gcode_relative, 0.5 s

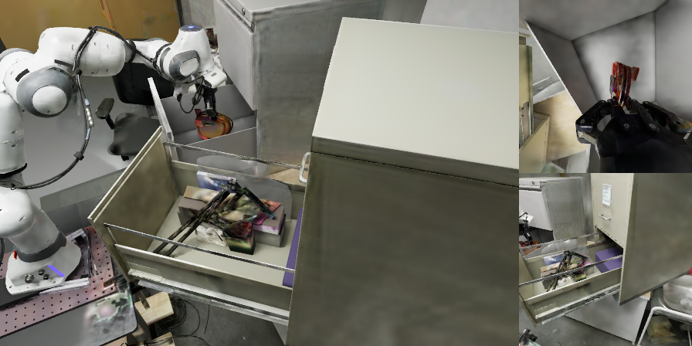R 652 233 272, 11 2 -99, 35 93 5, 24. Camera 391 -798 1022, 28 64 -71, 91 -41 -1

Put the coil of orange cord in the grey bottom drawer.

G91 G1 X5.3 Y16.2 Z-48.9 A-1.6 B-0.1 C0.4 S0.1
